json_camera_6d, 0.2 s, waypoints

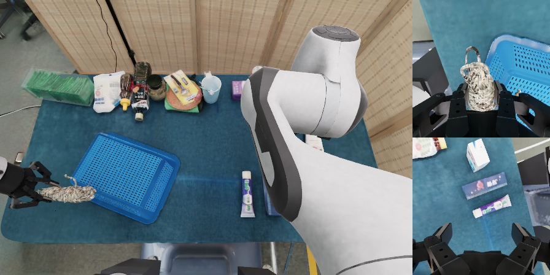R 200 26 612, 0 58 82, -33 77 -54, 85. L -473 164 672, 33 47 82, 10 -88 47, 33. Camera 850, 0 -38 -93
{"right": {"position": [0.200, 0.026, 0.612], "rotation": [0.944, 0.271, -0.189, -0.330, 0.771, -0.544], "gripper": 0.085}, "left": {"position": [-0.473, 0.164, 0.672], "rotation": [-0.940, 0.071, 0.335, 0.100, -0.879, 0.467], "gripper": 0.033}}

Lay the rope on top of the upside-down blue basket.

{"right": {"position": [0.200, 0.026, 0.612], "rotation": [0.944, 0.271, -0.189, -0.330, 0.771, -0.545], "gripper": 0.085}, "left": {"position": [-0.445, 0.148, 0.671], "rotation": [-0.942, 0.011, 0.336, 0.167, -0.852, 0.496], "gripper": 0.018}}
